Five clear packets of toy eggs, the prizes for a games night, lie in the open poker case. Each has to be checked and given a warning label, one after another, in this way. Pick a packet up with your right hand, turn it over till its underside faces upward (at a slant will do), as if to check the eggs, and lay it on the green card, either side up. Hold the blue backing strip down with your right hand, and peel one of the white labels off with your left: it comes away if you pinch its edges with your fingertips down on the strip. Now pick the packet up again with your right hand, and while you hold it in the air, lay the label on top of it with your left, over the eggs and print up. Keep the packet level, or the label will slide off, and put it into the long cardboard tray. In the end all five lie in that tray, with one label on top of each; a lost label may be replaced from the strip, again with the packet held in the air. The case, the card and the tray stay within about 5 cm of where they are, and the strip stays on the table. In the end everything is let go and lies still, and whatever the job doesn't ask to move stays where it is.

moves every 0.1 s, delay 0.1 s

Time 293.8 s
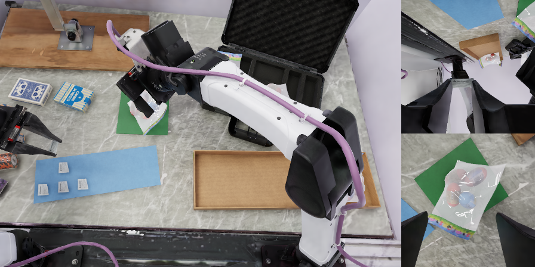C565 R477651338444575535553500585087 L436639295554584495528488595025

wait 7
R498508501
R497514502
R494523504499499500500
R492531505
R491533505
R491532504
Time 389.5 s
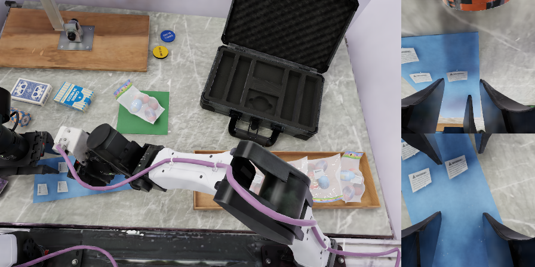C565 R440675295418556511514501599053 L423673297508600499491501600046

R506513499500501496500
R506513499500500496500
R506513499499500496500
R506513499499500496500
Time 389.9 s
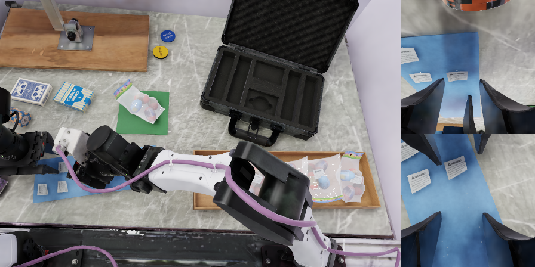C565 R440675295418555512514500599053 L423673297508600499491501600046

R506513499499500496500 L504502499
R506513499499500495500 L508504499
R507513499499500495500 L510507499
R507513499499500495500 L511508501
R507513499499500495500 L509509504
R507513499499500495500 L506510506
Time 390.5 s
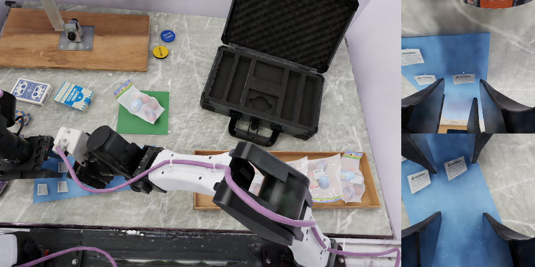C565 R440675295417555512514500599053 L425676295508600497491504600046

R507513499499500495500 L504510505
R507513499499500495500 L503511504
R507513498499500495500 L503508503
R507513499499500495500 L503506503
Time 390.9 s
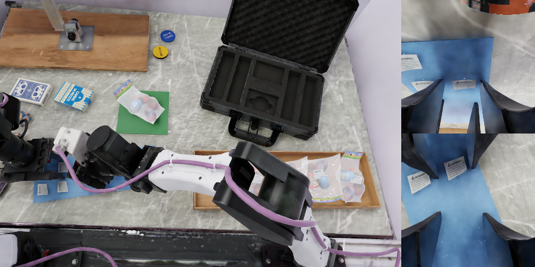C565 R440675295417555512514500599053 L425678295508600498491503600046

R507513499499500495500 L503506502
R507513499499500495500 L503506502
R507513499499500495500 L503506502500500500494
R507513499499500495500 L503506502500500500494
R507513499499500495500 L503506501500500500488
R507513499499500495500 L504506499499500500488
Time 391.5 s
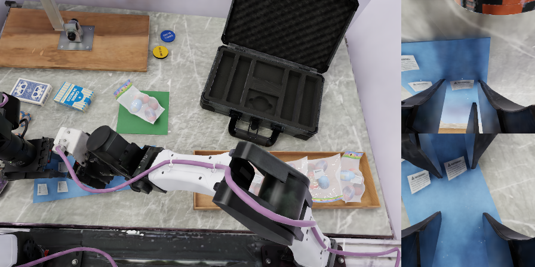C565 R440675295417555512514500599053 L425678296508600499491501600040

R507513499499500495500 L503505499499500500488
R507513499499500495500 L503506497498500500488
R507513499499500495500 L502506497498501500488
R507513499499500495500 L502505497498501500490
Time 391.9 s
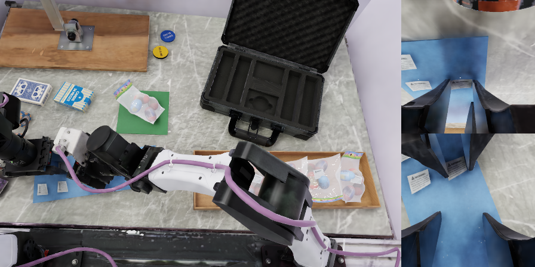C565 R440675295417555512514500599053 L426678296508600500490501600028

R507513499499500495500 L502505498498500500492
R507513499499500495500 L502506498499500500493
R507513499499500495500 L502505498499501500494
R507513499499500495500 L502505498499501500494
R507513499499500495500 L502501498499501500504
R507513499499500495500 L502496498
R507513499499500495500 L502491498
R507513499499500495500 L502486499
R507513499499500495500 L502482500
R507513499499500495500 L502477500
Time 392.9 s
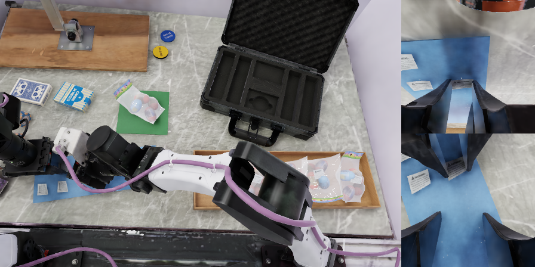C565 R440675295417555512514500599053 L426678296508600500490501600026

R507513499499500495500 L502468500
R507513499499500495500 L502461500
R507514499499500495500 L502465500
R508513499499500495500 L502472501
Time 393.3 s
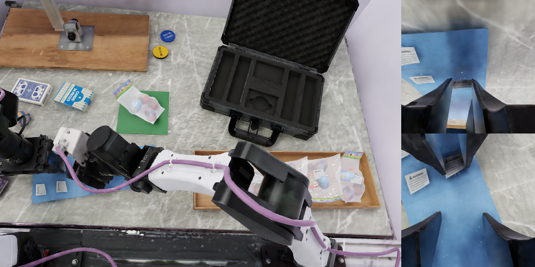C565 R440675295417555512514500599053 L425673296507600498490502599026

R508513499499501495500 L502482500
R508513499499501495500 L502485501
R508513499499501495500 L501487504
R508513499499501495500 L501490504
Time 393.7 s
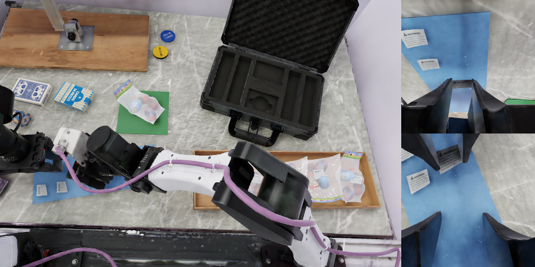C565 R440675295417555512514500599053 L426669295507600497490503599026

R508513499498500495500 L501496502
R508513499498501495500
R508513498498500495500
R508513499498500495500 L499501502
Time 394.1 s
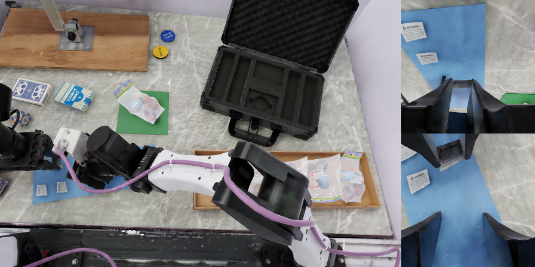C565 R440676295417555512514499599053 L426667296508600499491502600026

R508513499498500495500 L499501502
R508513499498501495500 L499501502
R508513499498501495500 L499501502
R508513498498500495500 L499501502
R508513499498500495500
R508513498498500495500
R508513499498501495500
R504507500499501497500 L499496502501501499500
R500501501500500499500 L499491502501503497500
R494493503501501501500 L498486502502505495500
R489485505502501504500 L498484499502507493500
R486474506502501505500 L498484494500508492500
R484464507502500507500 L500483492500509492500
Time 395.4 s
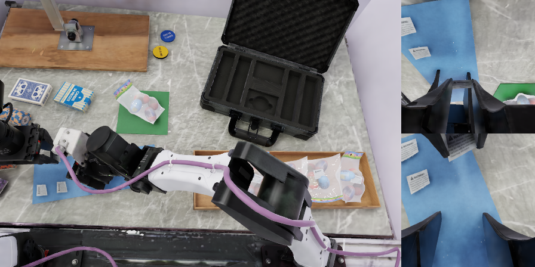C565 R439675296417554512514499599053 L425663298511599503495497600026

R487451509502501506500 L501482492500509492500
R491439511502502506500 L501483492500509491500
R498429519502504506535 L501484491500508491500
R497430518503503508535 L502490491499506493500
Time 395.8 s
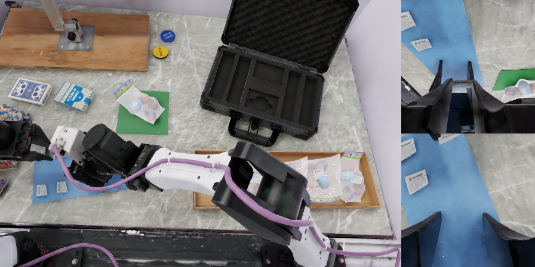C565 R440675296420558512515500599057 L424658299517598505502494600026

R494430515503503510525 L503495491498505495500
R497422522504504511500 L503494492498505495500
R493424518504503513500 L502495493498503496500
R491425516505502514500 L501496495498502497500
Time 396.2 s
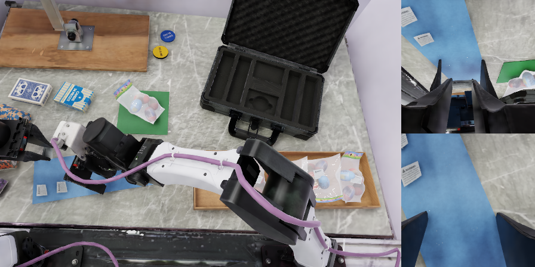C565 R443674298424563513518501598087 L425656298521598505506493600026

R486427514505502515500 L501499494497501497500
R489425515505502514500 L501497494498501496500
R489428514505502514500 L501497495498501497500
R488428514505502515500 L500497495498501497500
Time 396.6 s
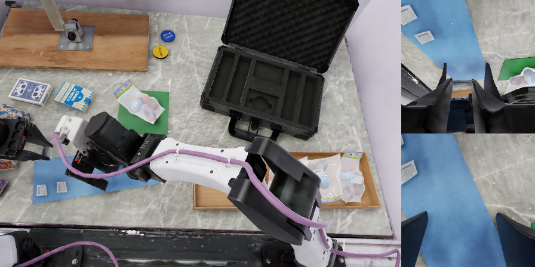C565 R445672300424564515519501598087 L425655298523597505508493599026

R486428513505501516500 L500498495498501498500
R485430511505501516500 L501499495498500498500
R494426520505503514500 L500496495498501496500
R494426520505503514500 L500496495498501496500
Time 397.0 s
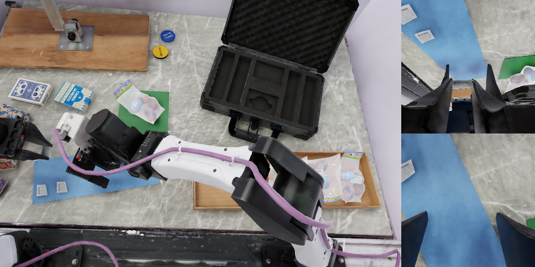C565 R446670301425564515520501598087 L425654298523597505509493599026

R494429519505503514500 L500496495499501497500
R502435522504504511500 L501495496499502497500
R511441524502506507500 L501492496500503496500
R511446522502505506500 L501492497500503496500
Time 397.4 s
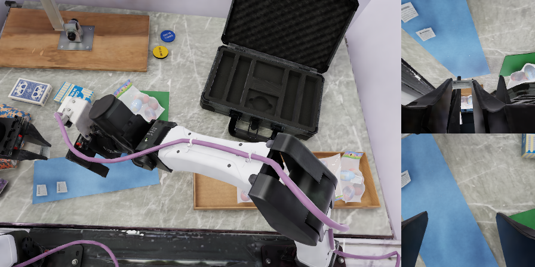C565 R447662306423561519524500597087 L424653298525597504510493599026

R516445529502507507500 L500491497500504495500
R519446531503507507500 L501492496500504495500
R524449533503508506500 L501490496500505494500
R518452527503506507500 L501492496500504495500
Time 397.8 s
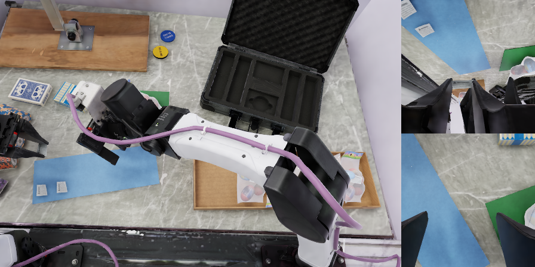C565 R454659314427564524531500595087 L424651298528596505512491599026

R519458527503506506500 L501491496500504494500
R520463527503506505500 L501491495500504494500
R525468531502506504500 L501489495500505494500
R519467525503505505500 L502491496500504495500
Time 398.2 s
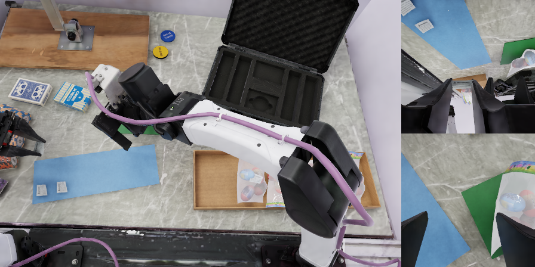C565 R462657322430566529539501592087 L423648298531595506516489598026

R521471526503505505500 L503490496500504494500
R519476524504504505500 L502490496499504494500
R520480523504504504500 L501489496500504493500
R517482519504503504500 L502491496500504494500
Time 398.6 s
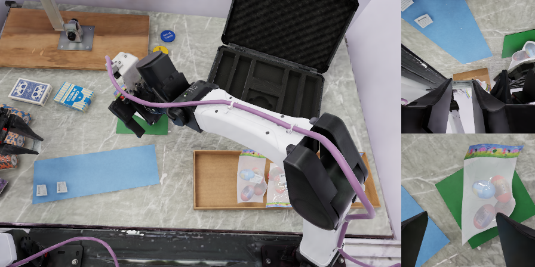C565 R470659331434568533546501589087 L423645298535594505519487597026

R515484517504503504500 L503491495500504494500
R510485514504502504500 L503491495500504494500
R507486512504501504500 L502491496500504495500
R506485513505501504500 L502492496500503495500
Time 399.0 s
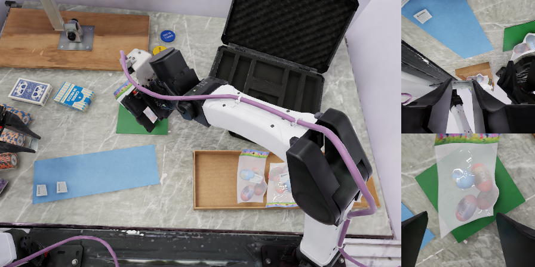C565 R476661335437569536551502586087 L423643298538592505522485596026

R505486513505501504500 L502493496499503495500
R503487511505500504500 L502494496499502495500
R500485509505500505500 L502493497499502495500
R497484508505499505500 L502491496500503494500
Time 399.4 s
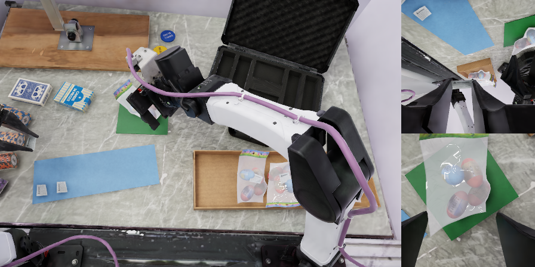C565 R479662337439570537553501585087 L422641298540592505525484596026

R496484507505499505500 L502489497500503494500
R495483507505499505500 L502489497500503494500
R495482507505499505500 L503492496500503495500
R495483507505499505500 L503495495499502495500
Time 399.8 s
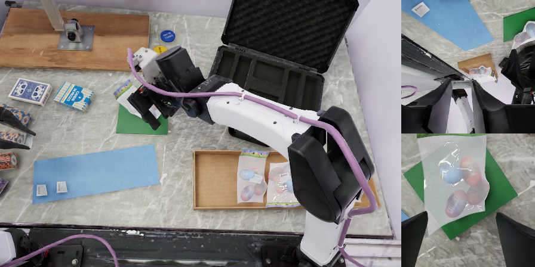C565 R479663337439570537553501585087 L422639299542590505527482595026

R496483506505499505500 L503497495499501496500
R496484505504499505500 L502498496499500496500
R497487502503499504500 L502498497499500497500
R498489499502499503500 L502498497499500497500
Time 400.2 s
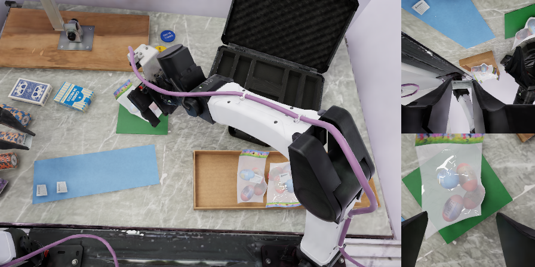C565 R479661339437568539553500585087 L422639298544590504528482594026

R498490498 L502498497
R499493498 L502499498
R499496498
hold
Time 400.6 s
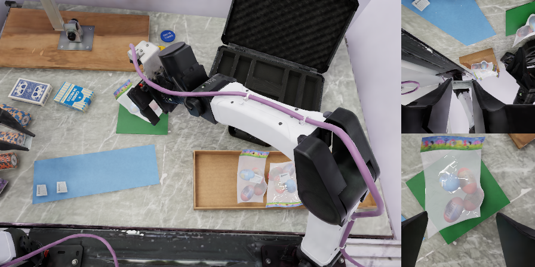C565 R478658339435565540552500585087 L423638297546589504528482594026

R500503498
R500503499
R501503499
R501503499
R501502499
R500502499
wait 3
R498509502
R494516503499499499500
R490526504
R486536507499498499500
R483542508
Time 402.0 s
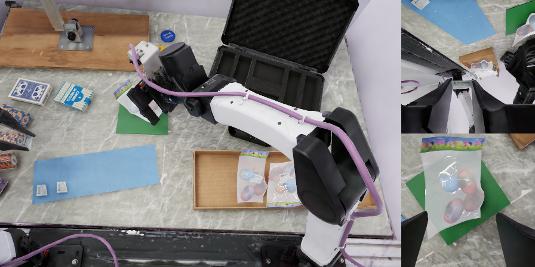C565 R478660340435565539552500585087 L423638297546589504528482594026

R481541508
R481532508
R479523509503498503500
R481511509503499503500
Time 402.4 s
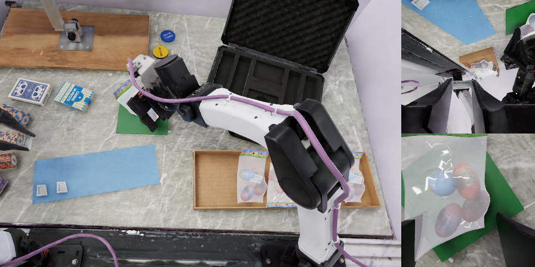C565 R476673340437569537552501586087 L423638297546589504528482594026

R484504508503499503500
R486500507503499503500
R487498506503499503500
R488499505502499502500
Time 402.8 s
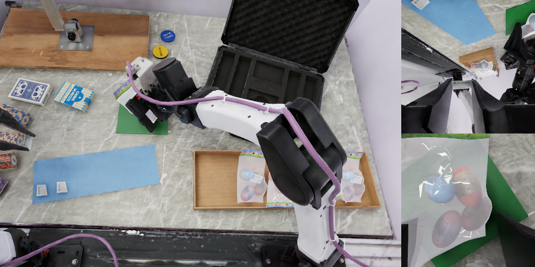C565 R475675341437568537551501586087 L423638297546589504528482594026

R489501504
R490501503501499501494
R494503502501499501494
R498503500500500500488
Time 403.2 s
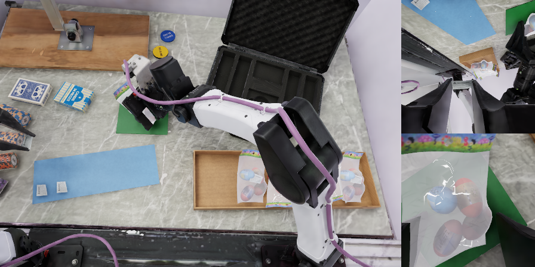C565 R472674342435566538551500586084 L423638297546589504528482594026

R500501501500500500488
R500500500500500500488
R501500500500500500488
R501500500500500500488
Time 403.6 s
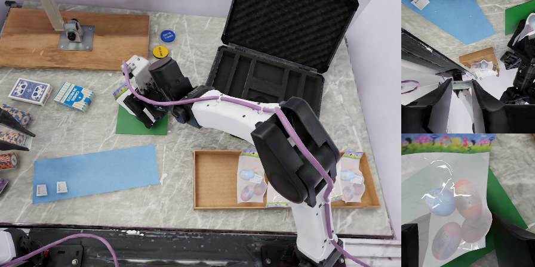C565 R472675342435566538551500586071 L423638297546589504528482594026

R501500500500500500488
R501500500500500500488
R501500500500500500494
R501500500500500500494
